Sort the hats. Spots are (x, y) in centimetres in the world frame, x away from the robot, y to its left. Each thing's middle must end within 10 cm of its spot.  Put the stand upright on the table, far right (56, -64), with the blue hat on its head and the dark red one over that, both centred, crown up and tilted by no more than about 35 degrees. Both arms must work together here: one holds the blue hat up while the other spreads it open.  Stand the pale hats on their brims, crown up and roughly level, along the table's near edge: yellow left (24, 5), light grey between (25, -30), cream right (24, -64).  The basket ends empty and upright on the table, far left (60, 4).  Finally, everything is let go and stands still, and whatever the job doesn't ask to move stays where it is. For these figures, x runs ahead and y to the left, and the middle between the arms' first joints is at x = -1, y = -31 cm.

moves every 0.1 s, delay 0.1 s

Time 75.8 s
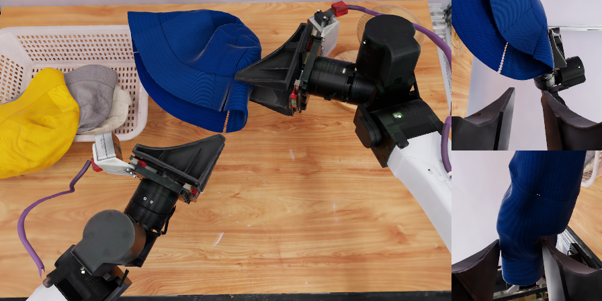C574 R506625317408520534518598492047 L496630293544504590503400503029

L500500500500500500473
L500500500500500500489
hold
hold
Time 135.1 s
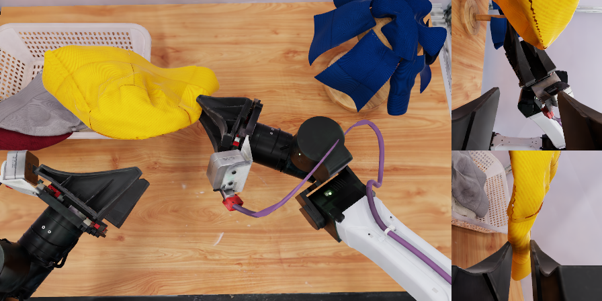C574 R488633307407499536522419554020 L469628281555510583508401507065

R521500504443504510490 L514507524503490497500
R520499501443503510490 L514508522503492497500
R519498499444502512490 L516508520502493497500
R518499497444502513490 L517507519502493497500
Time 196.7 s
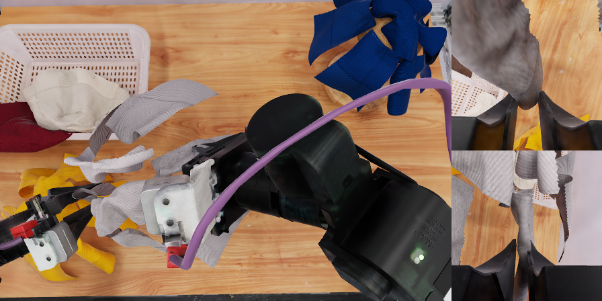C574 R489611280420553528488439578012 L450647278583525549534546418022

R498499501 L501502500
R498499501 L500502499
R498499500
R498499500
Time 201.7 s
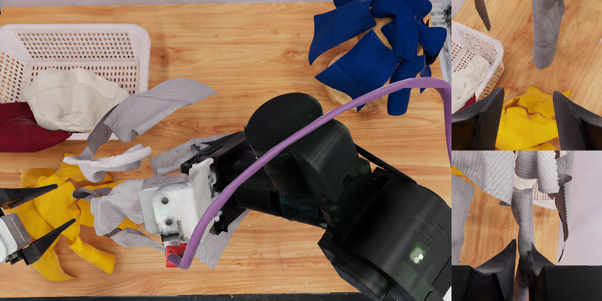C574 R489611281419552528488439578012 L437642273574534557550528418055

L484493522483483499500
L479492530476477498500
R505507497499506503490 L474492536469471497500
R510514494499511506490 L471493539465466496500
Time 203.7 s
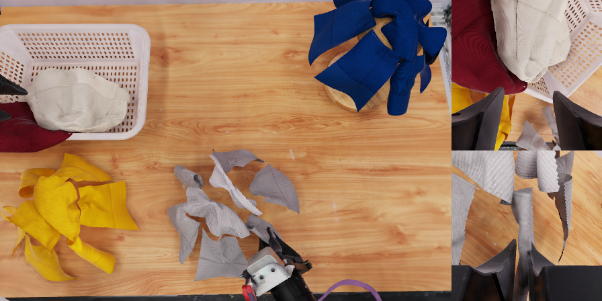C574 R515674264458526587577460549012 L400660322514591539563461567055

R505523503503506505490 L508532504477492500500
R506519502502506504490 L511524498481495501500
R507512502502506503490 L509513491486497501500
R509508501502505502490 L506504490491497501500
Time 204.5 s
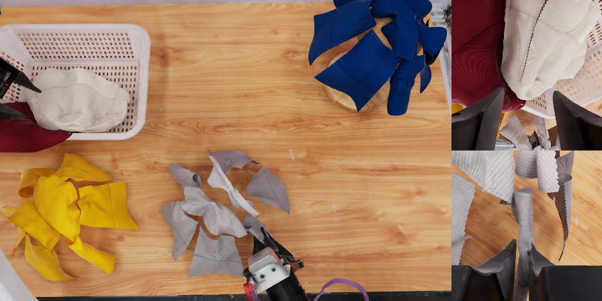C574 R513679264457520588581465547012 L400670326514597519556476579055

R512510500500505496490 L504504497497499501500
R508508500500503497490 L503503497
R504505500 L502503497
R502502500 L500503498
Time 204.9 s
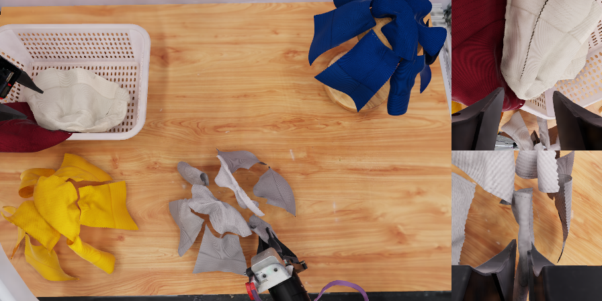C574 R516682264461521590582463544012 L401670325513598517556478580055

L500502499
L500502499
L500502500
L500502500
L500502500
hold
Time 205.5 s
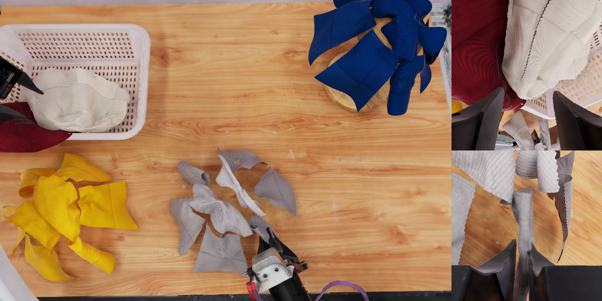C574 R516682265462521590582463544012 L401670325513598516555479581055

hold
hold
R500500500500500499540 L495505503501502500500
R500500500500500499540 L490510507502503500500
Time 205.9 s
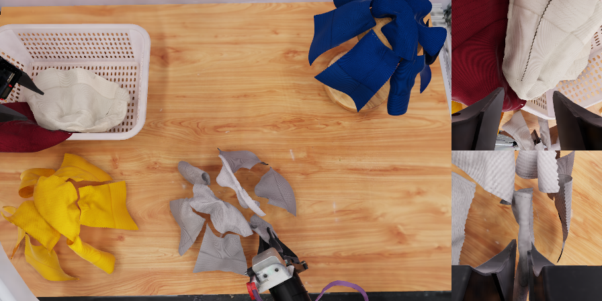C574 R516682265462521590582463544014 L401671325513598516555479581055

R504498489500500499540 L490517507502503500500
R508496479500500499507 L492519508502503501500
R514491467500499499500 L493516507503502501500
R521488464501500498500 L493515507503502501500
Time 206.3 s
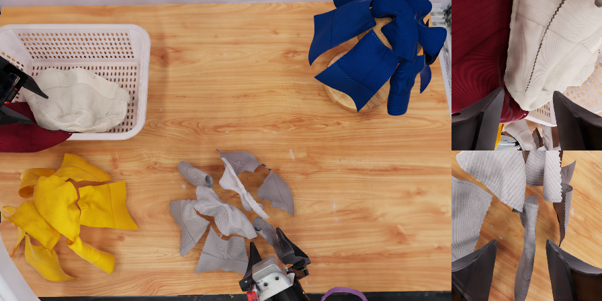C574 R516681260459520589581463545055 L401676325514598514556481580055

R525484476504499493500 L494518505503502501500
R527484489508497487500 L496521504
R526477513515492478500 L497523504
R521468527521485472500 L498526504
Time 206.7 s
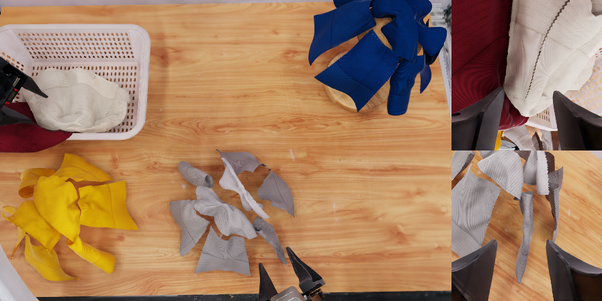C574 R520672252454515588580464548055 L400677326513598517556479580055

R513457538526477467500 L497525503
R505450540529470463500 L498520501
R495450535530464459500 L498511500
R484446531529458459500 L498507498
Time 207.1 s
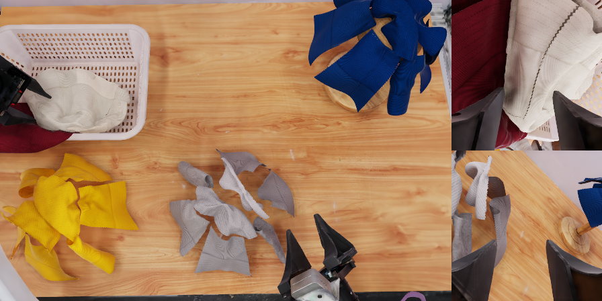C574 R531659267452505588568439541055 L400682328513597518556477580055

R477448524527456463500 L498507496
R476448520525456467500 L498507496
R476452515523458472500 L498507496
R477455510521462477500 L498505497
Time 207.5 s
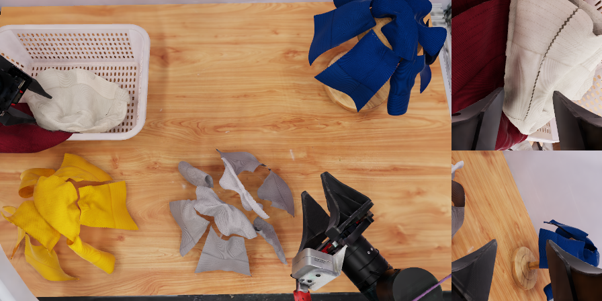C574 R533647281435507576533413537055 L400682328513597519557477579055

R477464500517467483500 L498504497
R479473494513472488500 L499503498
R485479490510480493500 L500501498
R488484491506486496500 L500501498
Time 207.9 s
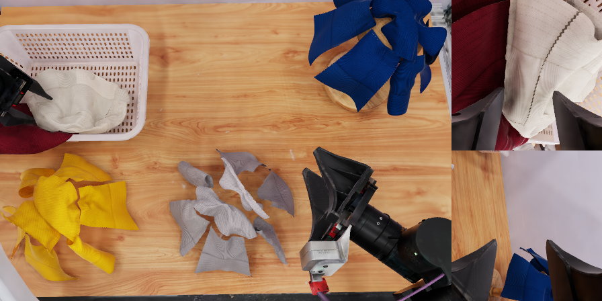C574 R530639285420511559510405530055 L399683328513597518558477578055

R491489491504490498500
R494489494503493499500 L499500498
R496489496502495500500
R496489496502496500500
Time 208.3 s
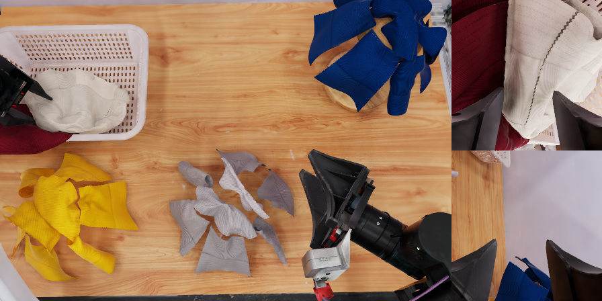C574 R529639284417511554505404528055 L399684328513597518558478578055

R497490497502496501500
R498494498
R499498499
hold
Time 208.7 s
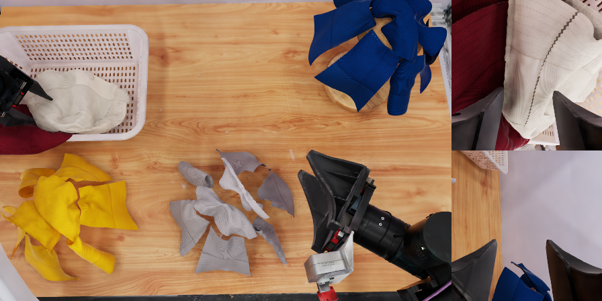C574 R528636283415510551505404527055 L399684328513598518558478578055

hold
hold
hold
L500499501
L500499502
L501499501
L501499502
L501499502
L500499501
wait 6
L500499501500499500460
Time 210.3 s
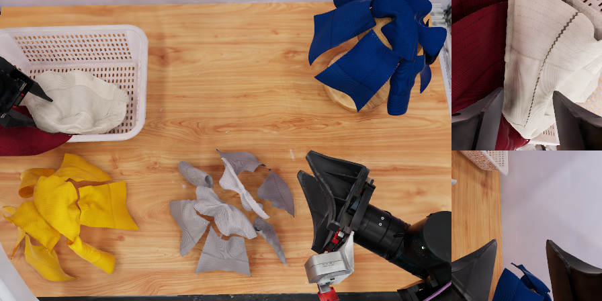C574 R527636283414510550505404527055 L399684327513598517558479579055

L500498501500499500460
L501497502501499500460
L499498501500500500470
L499498501500500500470
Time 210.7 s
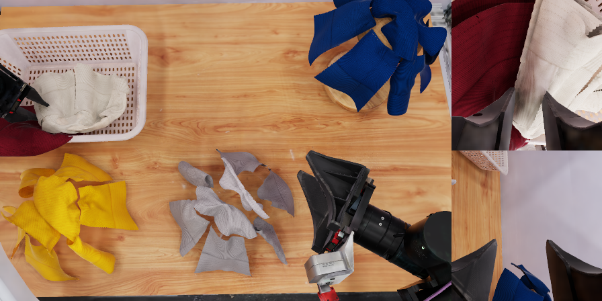C574 R527636283414510550505404527056 L399684327513598517558479579030

L499498501501500500471
L500498502
L500498501
R492501506503500499500 L500498501
R483501512507501497500 L500498501
R468501522515501495500 L500486502503500498490
R456499529522501493500 L500474502506500496490
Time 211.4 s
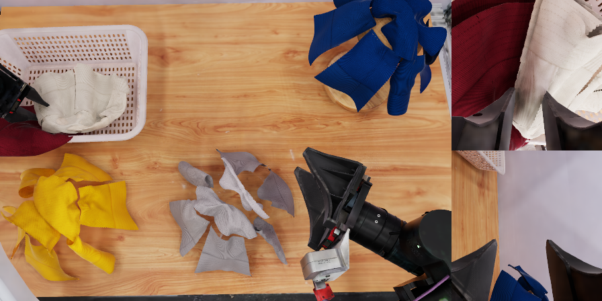C574 R525636284414509551504403524056 L399684327513598517558479579030

R454495534527502493500 L503457502509499494490
R457486535530503494500 L504443502512499492490
R465475530531504496500 L514423499515496492490
R469470525530503498500 L525406497518494493490
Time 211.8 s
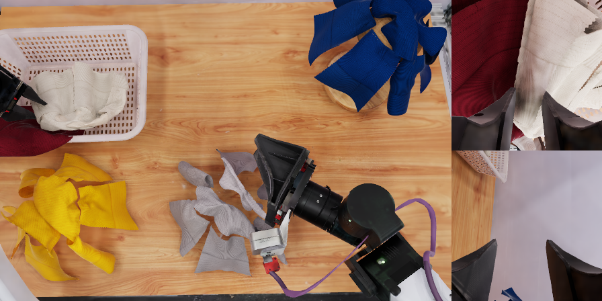C574 R509644294414510550494401511056 L400680326516597517557477579029

R477474518525502499500 L539394493519492495490
R483480512520502499500 L547390491519492496490
R490484506514501499500 L559401483516495497490
R494485501511501500500 L565415476513497497490
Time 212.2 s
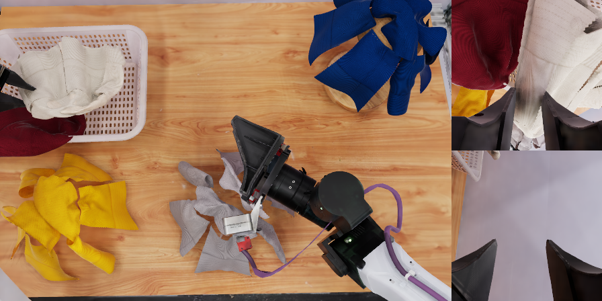C574 R501641301415502552493401492056 L408656324516594530551466579028

R497488498507500500500 L566435463509499499490
R498492497505500500500 L564447455507501501490
R497495497504500499500 L558459454505502502490
R497496497504500499500 L551465458505502502490
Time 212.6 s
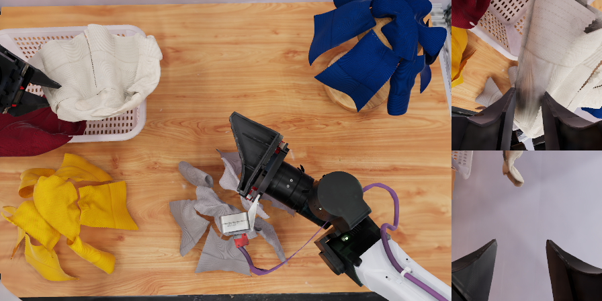C574 R501638301415499553493401487056 L429638314516592535553462575028

R498497497503500499500 L541473467504502501490
R499498498 L533479472503501501490
L524482480504500501490
L519484484504499500490
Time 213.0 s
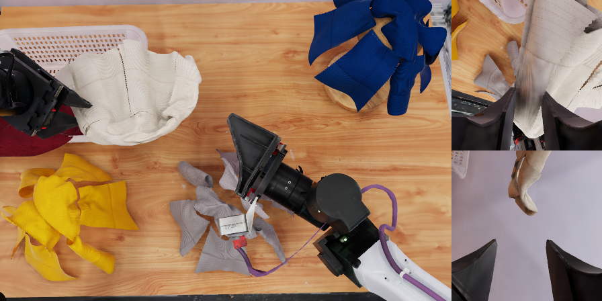C574 R500638301415498553493402484056 L444631304515593535558463572028

L511485490505499500490
L505486494505499499490
L501487497506499499490
L501487498506499498490
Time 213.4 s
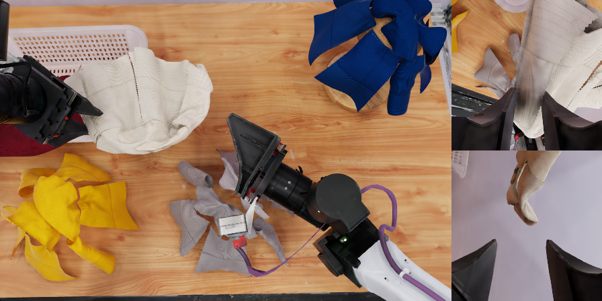C574 R500638301415498553492402484056 L447631301514593533559465573028

L502487499506499498490
L502487499506500498490
L502487500506500498490
L502491501505500498490
